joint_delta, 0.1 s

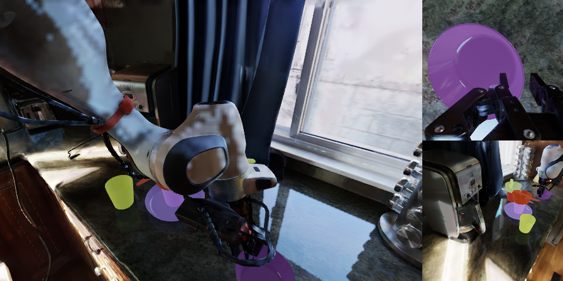R joints 1 11 -27 -134 -19 150 -11, 471 -266 43, -1 -27 -96, -2 96 -27, 32. Camera 204 -396 487, 68 57 -47, 64 -77 0

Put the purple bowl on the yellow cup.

R493494503491521507490497
